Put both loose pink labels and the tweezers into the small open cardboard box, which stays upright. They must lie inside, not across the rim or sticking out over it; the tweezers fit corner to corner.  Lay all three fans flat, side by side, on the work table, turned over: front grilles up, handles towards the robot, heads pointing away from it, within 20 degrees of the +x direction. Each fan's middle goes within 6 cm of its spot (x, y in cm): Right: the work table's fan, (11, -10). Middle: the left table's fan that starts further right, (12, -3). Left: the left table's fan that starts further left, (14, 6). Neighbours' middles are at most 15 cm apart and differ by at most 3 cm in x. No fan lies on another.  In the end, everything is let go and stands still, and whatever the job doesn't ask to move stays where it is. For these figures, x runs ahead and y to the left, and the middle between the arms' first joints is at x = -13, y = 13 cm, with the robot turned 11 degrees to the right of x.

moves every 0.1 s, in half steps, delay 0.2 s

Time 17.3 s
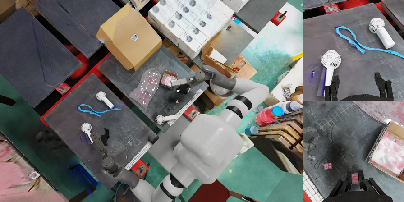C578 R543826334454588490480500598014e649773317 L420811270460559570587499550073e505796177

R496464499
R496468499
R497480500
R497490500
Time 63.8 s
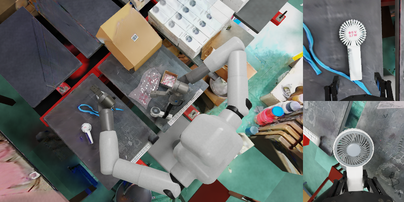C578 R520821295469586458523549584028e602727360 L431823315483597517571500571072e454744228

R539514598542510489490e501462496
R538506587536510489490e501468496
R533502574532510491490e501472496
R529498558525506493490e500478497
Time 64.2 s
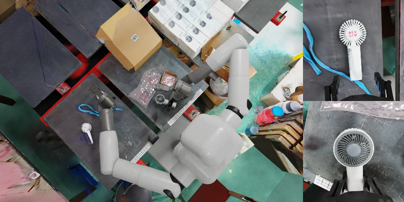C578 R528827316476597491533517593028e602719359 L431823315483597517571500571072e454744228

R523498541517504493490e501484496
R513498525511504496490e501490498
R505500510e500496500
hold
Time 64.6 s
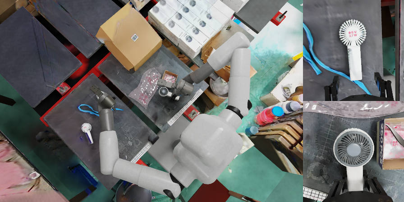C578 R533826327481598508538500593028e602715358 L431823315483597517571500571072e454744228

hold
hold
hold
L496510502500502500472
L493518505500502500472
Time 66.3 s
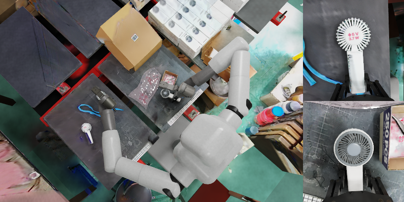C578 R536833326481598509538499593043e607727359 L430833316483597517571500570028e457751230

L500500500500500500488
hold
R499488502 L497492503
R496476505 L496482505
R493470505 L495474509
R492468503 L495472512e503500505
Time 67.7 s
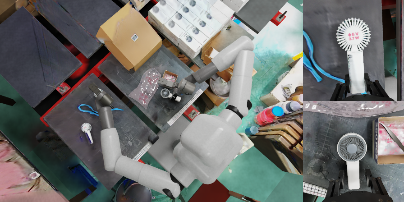C578 R534822328481598508538499593044e611724359 L428824318483597517571500570028e457749232

L498482506
L498484506
L498484506
L498486506
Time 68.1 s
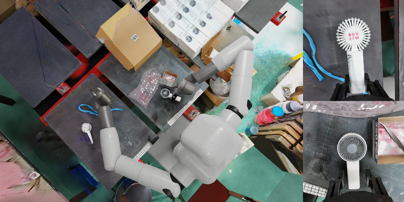C578 R534822328481598508538499593044e611724359 L427821319483597517571500570028e457748233

Re506510500 L498488506
Re506512500 L499488504
R503502497 L499488504
L498488506
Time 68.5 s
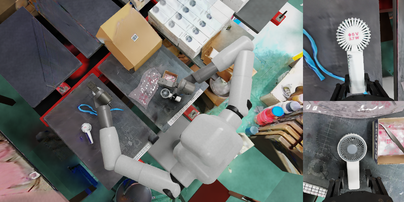C578 R534822328480598509537499593044e611724359 L427819319483597517571500570028e457747233

L499488504
L499488504
L499486504
L498486506
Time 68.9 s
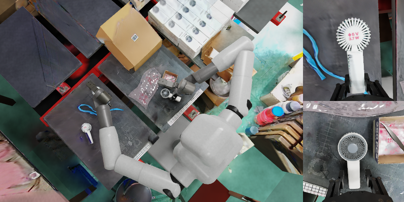C578 R534822327481598508537499593044e611725359 L426818320483597517571500570028e457746234

L499488507
L500490506
L500492503
L500494503
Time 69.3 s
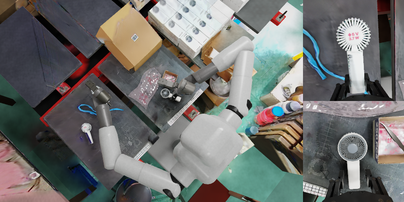C578 R534822327481598508538499593044e611725359 L426816320483597517571500570028e457745234

L500496503
L500496503
L500496503
hold
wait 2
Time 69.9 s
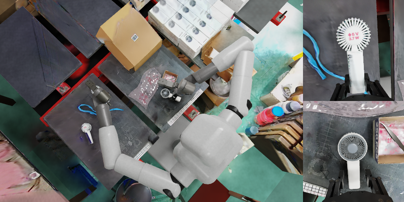C578 R534822327481598508538499593044e611725359 L426816320483597517571500570028e457745234

L504502501501500498490e500502497
L517510505504500493490e500510494
L536522513510502485490e499520489
L554532518517504478490e499530480
L566536518519506472490e500538473
L578534520523506467490e502546470
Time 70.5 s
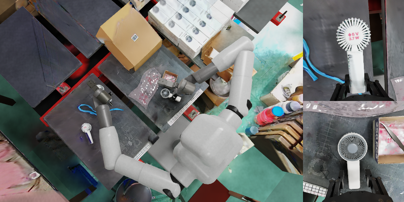C578 R534822327481598508538499593044e611725359 L430817322488597521572494569028e457747234

L589528522527506463490e505552464
L591518521531504461490e506554457
L590506518534502458490e509556450
L587490513537500458490e513558445
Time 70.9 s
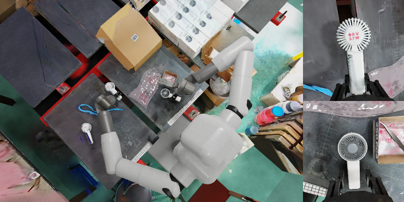C578 R534822327481598508538499593044e611725359 L448823328515590541569461561028e457757226

L577474506540500458490e517558438
L565458499541498459490e520554435
L552446487543498460490e524550430
L541434477543496463490e526546427
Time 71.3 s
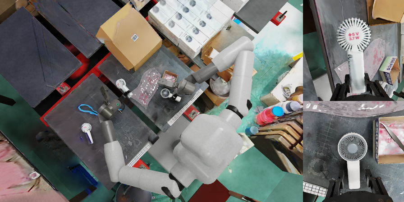C578 R534822327481598508538499593044e611725359 L465818332540567563552427544028e460768215

L527426466543494466490e529540424
L515418455543494469490e532534424
L506416444542496473490e531526426
L503416436538496478490e532518427
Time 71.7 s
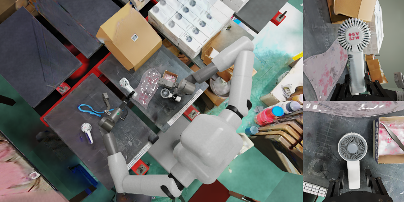C578 R534822327481598508538499593044e611725359 L472803327551531580529406518028e465776201

L502418430536496481490e531512429
L501420426536498483490e531506431
L501426426533498486490e528502437
L504430426529498491490e527498442
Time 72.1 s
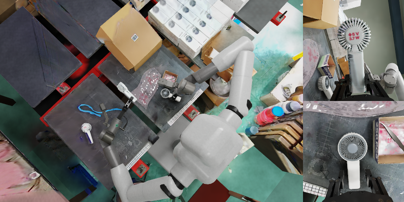C578 R534822327481598508538499593044e611725359 L473784315551498586514401490028e471780187

L507438432525500493490e524494449
L507446437521502494490e518492458
L508454446517502496490e516492464
L510462455515502498490e512492471
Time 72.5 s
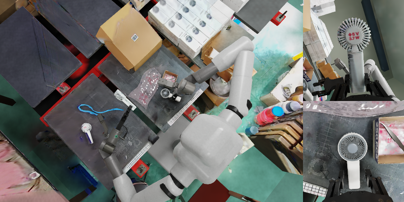C578 R534822327481598508538499593044e611725359 L473770301550477583507405470028e476779176

L509476468510502498490e508494478
L506488481506502500490e505496488
L504494490e502498494
L503498497
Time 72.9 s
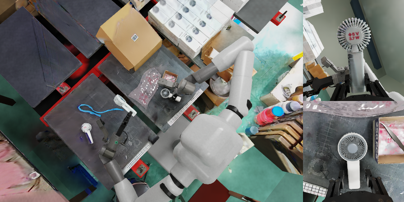C578 R534822327481598508538499593044e611725359 L474763293551468580505408461028e479778171

hold
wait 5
R491500495497500503500e500502500
R470494479489500509500e497510500
R442484457478502516500e493520502
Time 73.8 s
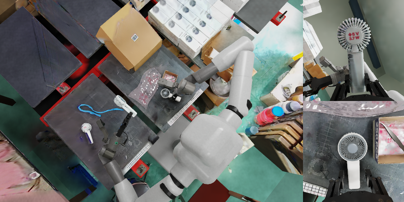C578 R534822327481598508538499593044e611725359 L475762292551468580505408460028e479778171

R417470440469502523500e490528502
R395452426460500531500e490536502
R383432421453502536500e492544501
R377410424449504540500e491548498
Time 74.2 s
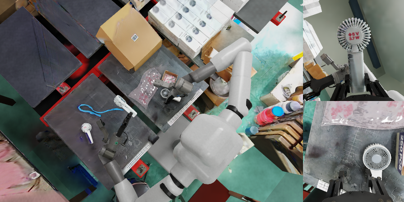C578 R520817317467594491536522591044e610730359 L475762292551468580505408460028e479778171

R378386433446504543500e494552495
R386368451446504546500e497552495
R402358472449506546500e499552492
R420358494452508543500e504548490
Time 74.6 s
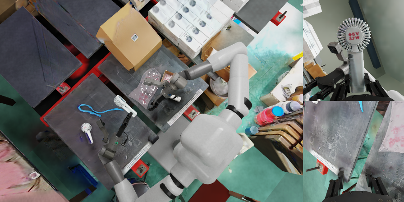C578 R496796301441570460524563574044e609739358 L475762292551468580505408460028e479778171

R437364511456508538500e504544490
R455386524464508532500e504536490
R470412525475506526500e502528491
R484448518484504515500e502518494
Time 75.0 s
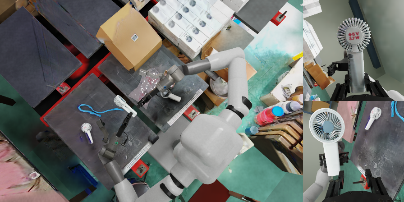C578 R480767300423533445503587549044e610748356 L475762292551468580505408460028e479778171

R493480508493502505500e500508497
R499498502
R498500499
hold
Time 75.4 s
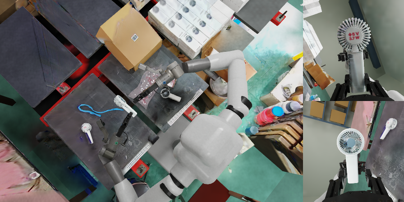C578 R478758303419521445496591540044e610751355 L475762292551468580505408460028e479778171

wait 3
R484502491e483508501
R454510468502498501500e445520499
R431514445e417528494
R441512446e427524492
R474504472e466510497
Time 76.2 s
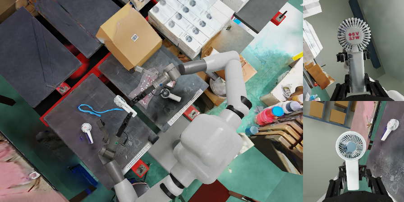C578 R471759299420521444496591541044e604753355 L475762292551468580505408460028e479778171

R494500495
hold
hold
hold
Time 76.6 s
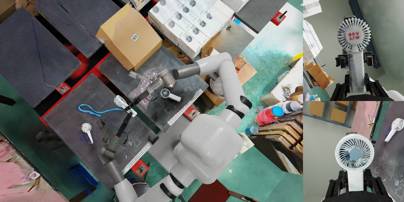C578 R466760293420521444495591540044e596756354 L475762292551468580505408460028e479778171

R499502502500500500472
R499502502500500500472
R500500500500500500482
R500500500500500500488
R500500500500500500488
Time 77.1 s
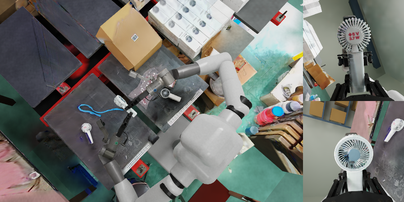C578 R466760294420521444495591540028e596756354 L475762292551468580505408460028e479778171

R500500500500500500488
L500500500500500500517
L500500500500500500517
L500500500500500500513
hold
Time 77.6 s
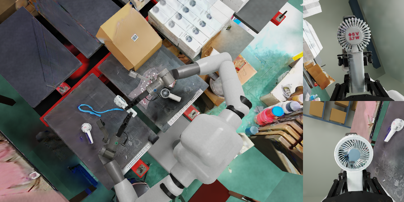C578 R466760293420521444495591540028e596756354 L475762292551468580505408460036e479778171

hold
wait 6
L489508485e502496491
L469522454e504486477
L449532428e505476467
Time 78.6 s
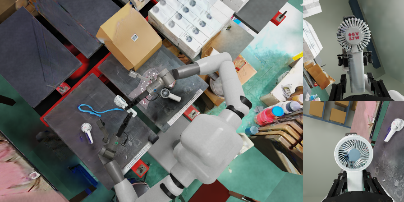C578 R466760293420521444495591540028e596756354 L475762291551468579504409460044e479778170

L453528438e504478471
L476514473e502490486
L492506493
hold
